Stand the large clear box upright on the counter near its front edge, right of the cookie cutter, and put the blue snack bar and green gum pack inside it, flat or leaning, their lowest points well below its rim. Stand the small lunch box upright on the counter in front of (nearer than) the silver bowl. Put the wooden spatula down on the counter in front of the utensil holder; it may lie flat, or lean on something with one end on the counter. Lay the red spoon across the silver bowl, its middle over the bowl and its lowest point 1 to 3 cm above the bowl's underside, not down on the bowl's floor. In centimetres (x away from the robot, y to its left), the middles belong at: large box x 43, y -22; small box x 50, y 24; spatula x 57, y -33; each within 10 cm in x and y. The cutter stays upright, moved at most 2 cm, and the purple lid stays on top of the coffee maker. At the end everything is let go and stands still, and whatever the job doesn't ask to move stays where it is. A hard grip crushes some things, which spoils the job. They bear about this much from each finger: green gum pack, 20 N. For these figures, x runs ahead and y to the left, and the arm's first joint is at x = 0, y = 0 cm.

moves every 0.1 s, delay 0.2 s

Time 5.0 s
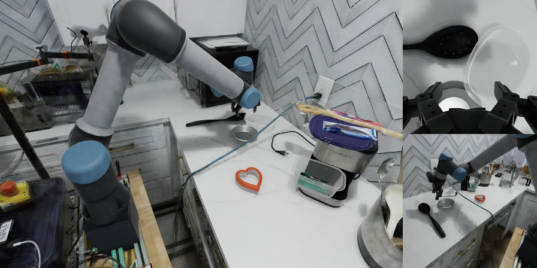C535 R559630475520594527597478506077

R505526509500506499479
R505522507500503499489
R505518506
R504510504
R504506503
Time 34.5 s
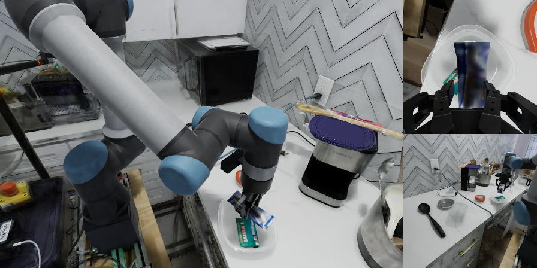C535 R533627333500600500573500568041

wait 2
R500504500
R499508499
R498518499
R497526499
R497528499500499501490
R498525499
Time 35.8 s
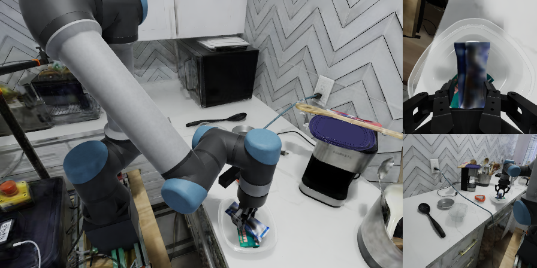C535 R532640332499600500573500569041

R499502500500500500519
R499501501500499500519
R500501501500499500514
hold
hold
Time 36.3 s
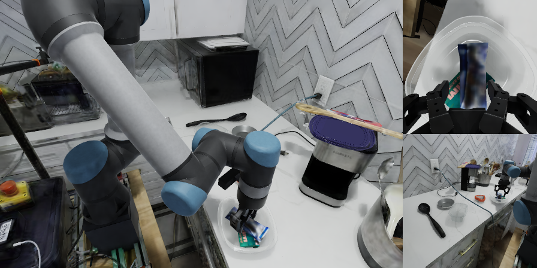C535 R532641332499600500573500569059

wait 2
R500492500
R500483501
R504465504
R508454508
R519445520500500499505
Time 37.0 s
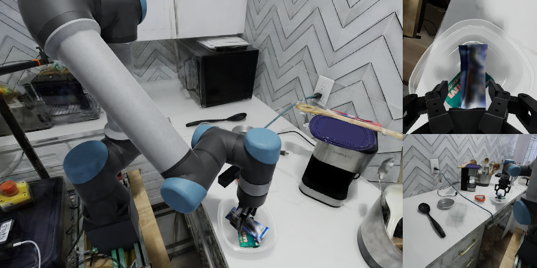C535 R532639332499600500572500569060

R527445530500500499505
R537445541499500498510
R540446545499500498505
R542447549499500498510
R542449549500500499505
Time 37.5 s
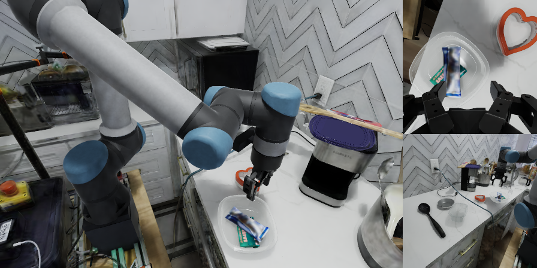C535 R542615344500600500572500569068

R542452549500499499509
R541454548
R542455549499499499505
R543456551
R545458553
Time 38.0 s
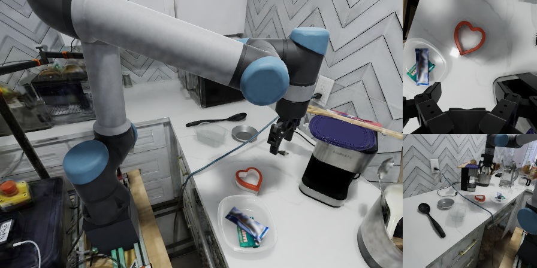C535 R561593366501600500572499570080

R545460554500500499500
R545462554
R545463554
R541477548500500499500
R536491542
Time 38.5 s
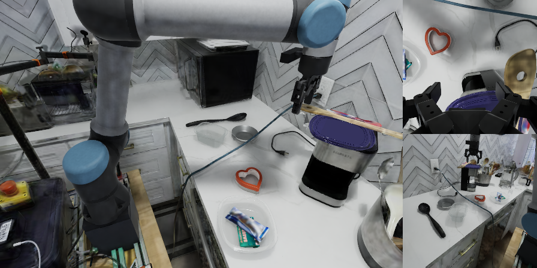C535 R581575390502600499571499570080

R524505528
R516509519499500499500
R506508507
R503503503
hold
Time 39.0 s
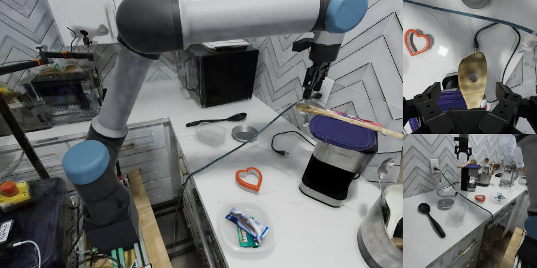C535 R593573404503600499571499570080

hold
R500505500
R500510500501501500500
R500520501
R500525501502501499500
R500525500
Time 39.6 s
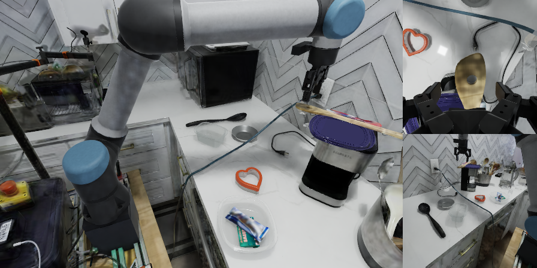C535 R594577405504600499571498570080

R500522499
R501513499
R501509499
R501504499
R500502499
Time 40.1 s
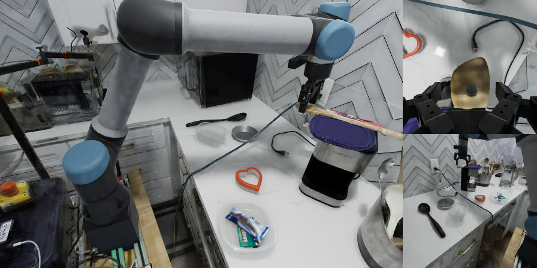C535 R594586406505600500572497570080

R500501499500501500460
R500501499500501500460
R500501499500501500460
R500500499500500500460
R500500500500500500460
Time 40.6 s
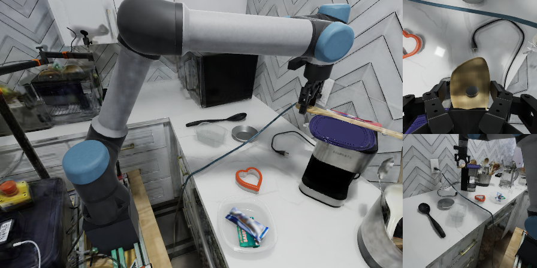C535 R594587406505600500572496569061

R500500500500500500460
R499497499500500500460
R499494499
R493488493
R488483488
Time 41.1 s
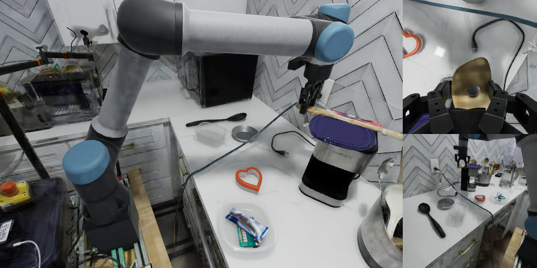C535 R594587405505600500572497569056

R474482475500501500490
R464484467500502500490
R451492458500505501490
R448497455501508500490
R448505453501510501490
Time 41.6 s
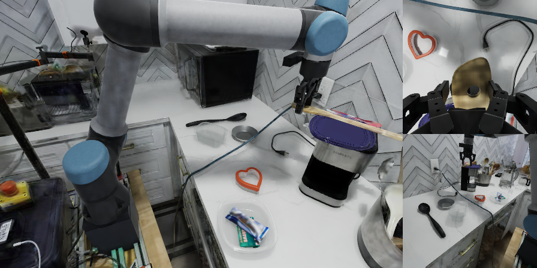C535 R586582398504600500573497568056

R453507454500510500490
R464516453500510501490
R473521451500511500490
R489531448501511501490
R499536447500511501490
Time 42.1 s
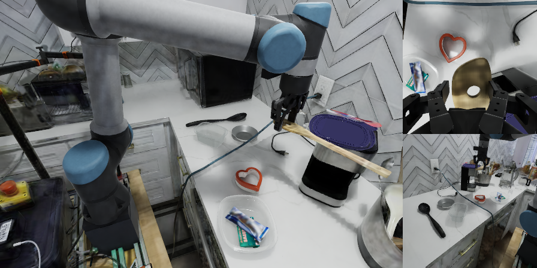C535 R563586375502600500583498556056

R511542448500510501490
R515545451500510501490
R517549458500509501490
R517552464500509501490
R517554476500506500490
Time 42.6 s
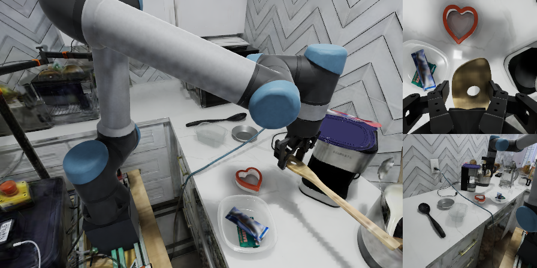C535 R565604351500600500591500541056

R517555485500503500490
R515554496
R514552500
R510539502
R507528503
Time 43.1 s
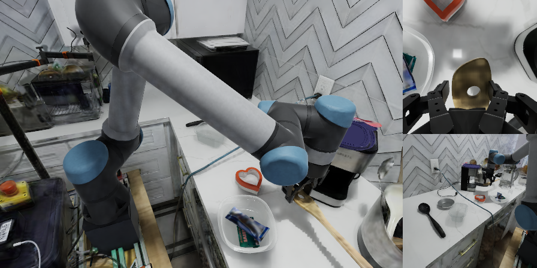C535 R572628343500600500594500535056

R503513502
R502506502
hold
hold
R500506501
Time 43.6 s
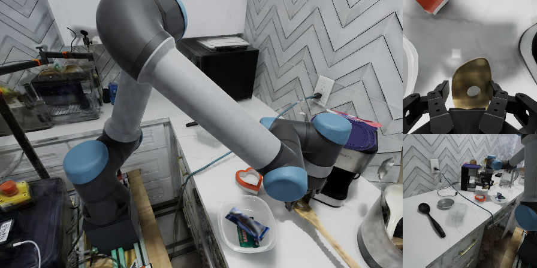C535 R574637343500600500594500535056

R500512501
R499522501501500500490
R498528501
R498526501
R499520500
R500512500
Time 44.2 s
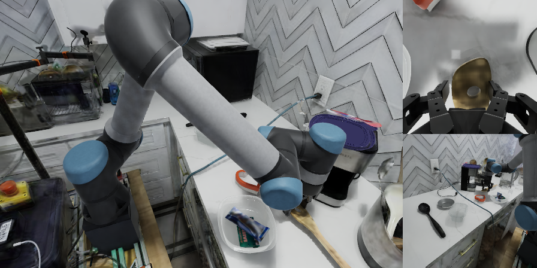C535 R574644344500600501594500535056

R500509500
R500504500500500499514
R499502500500501499514
R499501500500500500514
R500500500500500500511
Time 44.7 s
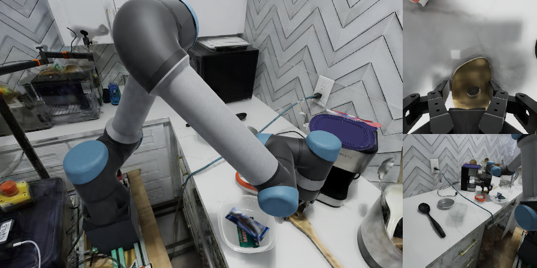C535 R574650344501600501594499535058

hold
hold
hold
hold
R500491500
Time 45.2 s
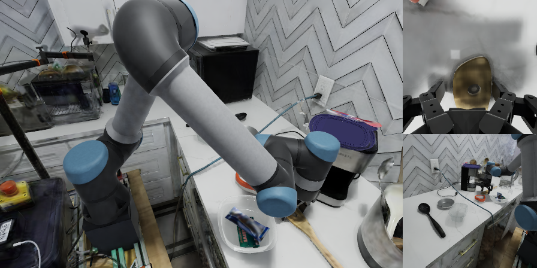C535 R574650344501600501594499535071

R500483499
R498461498
R496446496
R492429496
R488425495
R488421499500499500493
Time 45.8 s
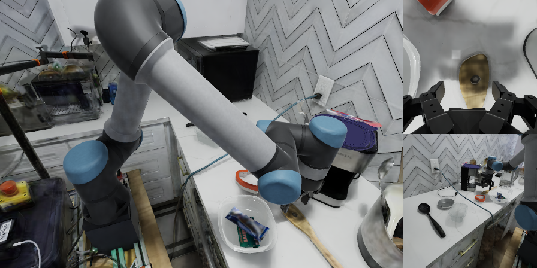C535 R572636343500600501594500535071

R490421502500497500493
R496422509500495500478
R499423514500493499484
R508431522499492499473
R514438526499491499486
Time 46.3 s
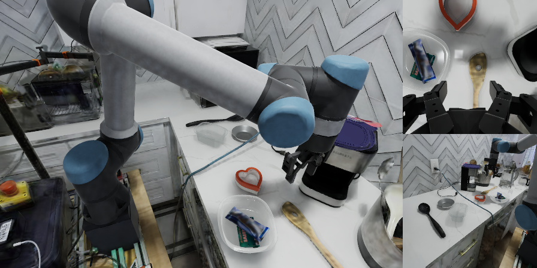C535 R567605343500600501593500537063

R528452533500491500484
R537463537500491500500
R550478543500491500500
R556486546500491500500
R562492549500491500500
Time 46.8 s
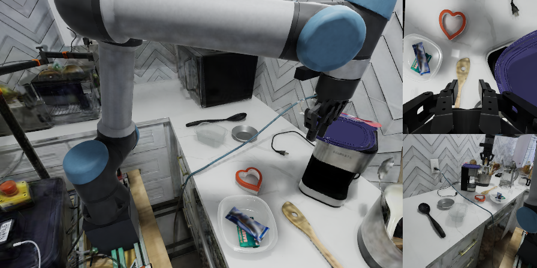C535 R578578358500600501586499550032

R563494550500492501500
R562494549499492500500
R560495548500492500500
R545497537500493500500
R532499526500495501500
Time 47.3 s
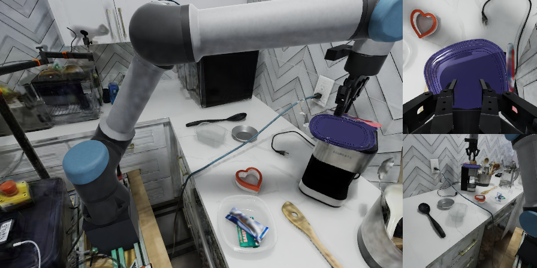C535 R606573379500600500579500561032

R514500512
R507501506
R500502502
R500501502
R500501501
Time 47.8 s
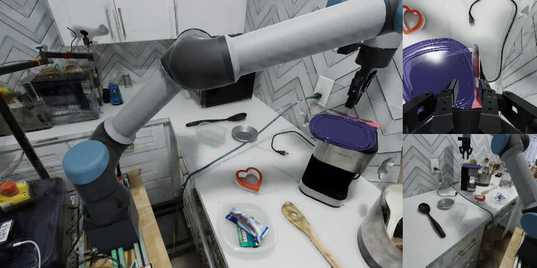C535 R616572387500600500576500565032

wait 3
R503505502
R507508503
R510517504
R511522504
R507524502
R503522501
R500517500
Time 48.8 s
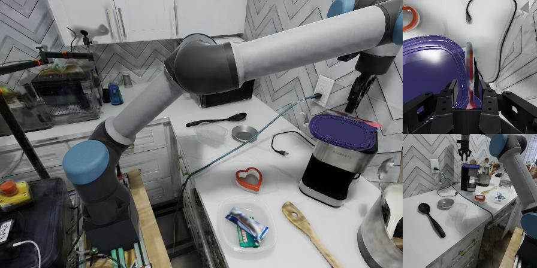C535 R620578389500600500575500566032

R500510500
R500503500
hold
R499498500500500499469
R499498500500500499469
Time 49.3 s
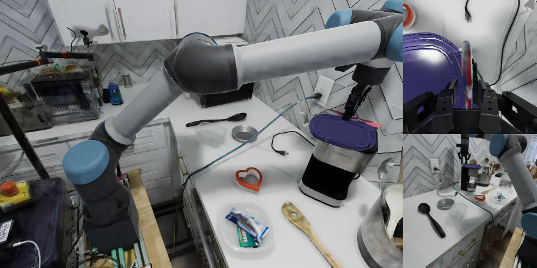C535 R620584389499600500575501566032

R499497500500500499469
R500498500500500500484
R500499500500500500487
R500499500500500500487
R500501500500500500487
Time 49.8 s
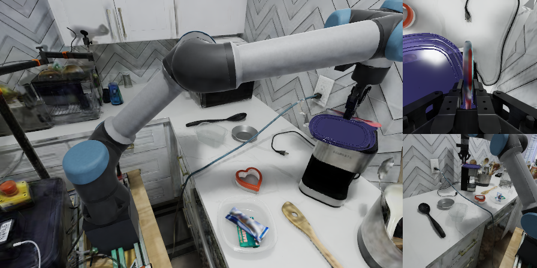C535 R620584389500600500575500566013

hold
hold
R499497500
R499493499
R491486500
R483480501
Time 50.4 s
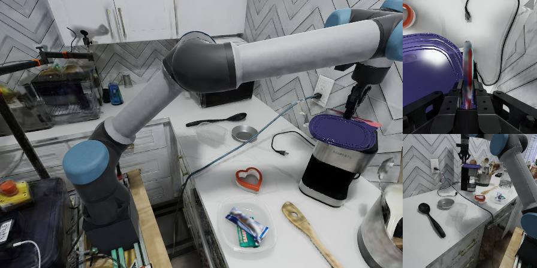C535 R620584389500600500575500566013

R468481506
R460485511
R454494525
R455501535
R456510548
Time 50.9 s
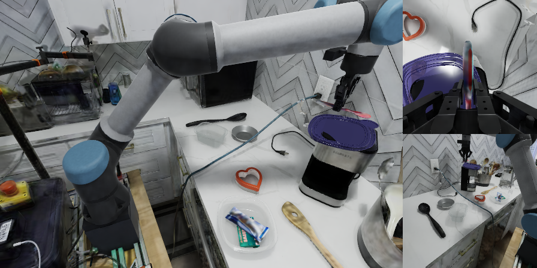C535 R608577392499600500575500566013

R457514554500500501490
R458519558
R459520557
R460523556
R461524555500500501490
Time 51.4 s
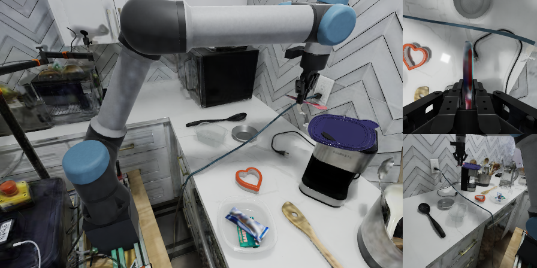C535 R588582414499600500575501566013

R462527554
R462529553
R462533554500500501490
R461535555
R464538551500499501490
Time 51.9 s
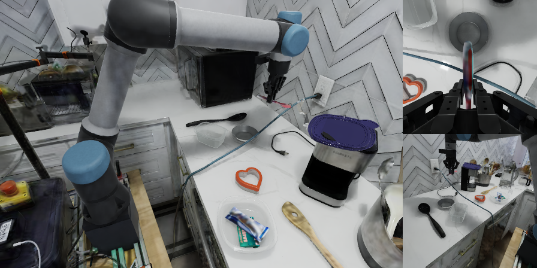C535 R571594439498600500575502566013

R467541546
R477549531499500501490
R484557521
R493560507
R496559502
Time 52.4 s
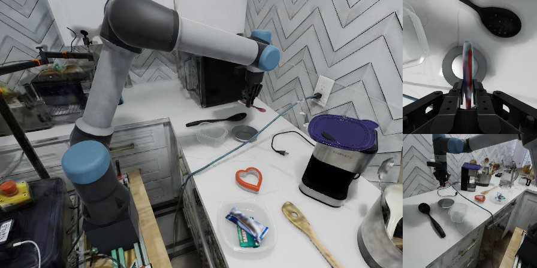C535 R557612459497600499575503567013

R499544499
R499530499
R500514499
R499508499
R499504499
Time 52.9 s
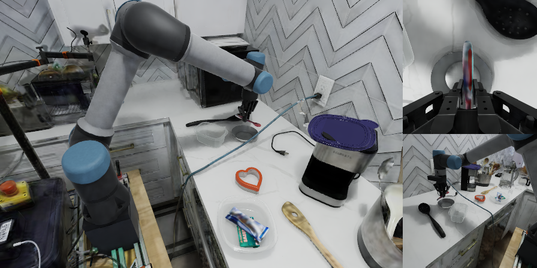C535 R556631461497600499575503566013

R499504499
R500504499
R500502499
hold
hold
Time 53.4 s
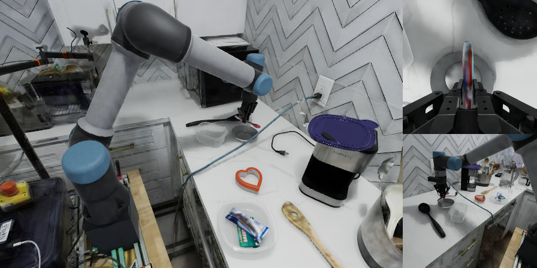C535 R555632461497600499575503566013

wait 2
R501505500
R501510501500499501490
R502519501
R502524500500498500490
R502523500
R501519500
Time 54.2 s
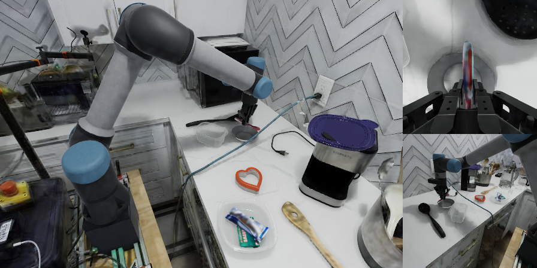C535 R556635461496600499574504567013

R500512500
R500509500
R499504500500500501519
R500503500500500501519
R500501500500500500519
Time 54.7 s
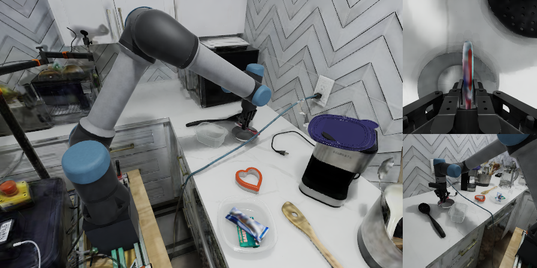C535 R556643461496600499574504568013

R501501500500500500511
hold
hold
R500494500
R500489500
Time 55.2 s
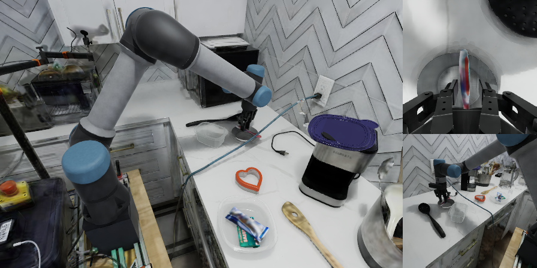C535 R556643461495600499573504568032

R497469501
R494453502
R489436504
R485432506
R487444506
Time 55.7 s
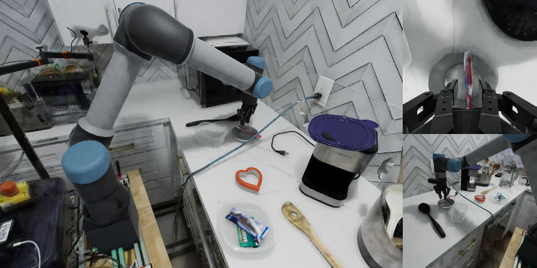C535 R554632461495600499573505568032

R491459505
R496480503
R498489502
R499497502
R499497502
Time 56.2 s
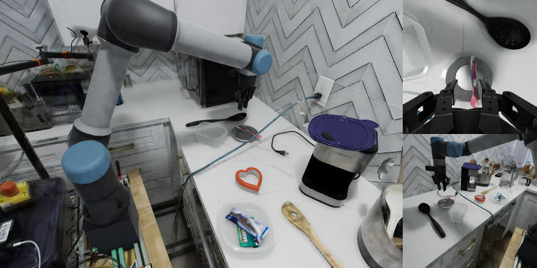C535 R550614462495600499573504568032

R499497502
R500498501
hold
hold
hold
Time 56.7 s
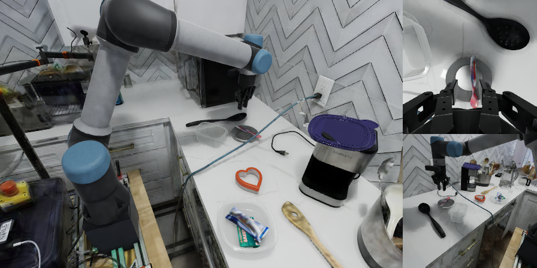C535 R550614463495600499573504568032

hold
hold
hold
hold
hold
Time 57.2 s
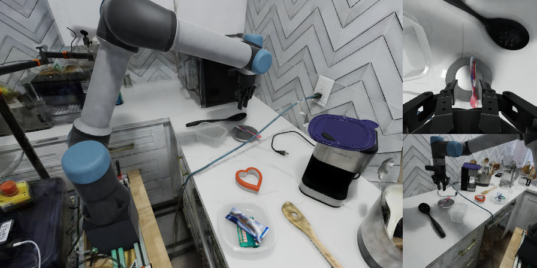C535 R550613463495600499573504568032

hold
hold
hold
hold
hold
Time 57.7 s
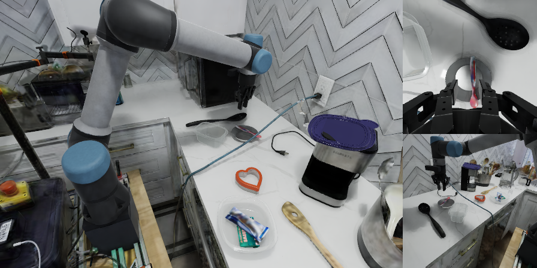C535 R550613463496600499573504568032

done
